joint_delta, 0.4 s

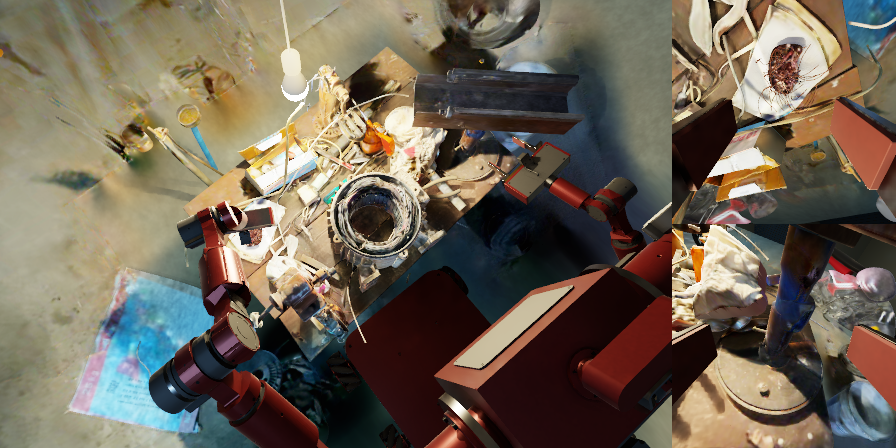R joints 79 -64 -75 -135 23 58 -7, 390 -427 172, 93 0 -37, 11 -96 28, 92. L joints -33 83 78 -72 16 -39 17, 663 282 165, 23 -6 -97, 44 89 5, 64. Camera 267 279 1187, 23 -18 -96, -61 -79 0

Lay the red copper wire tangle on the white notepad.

done
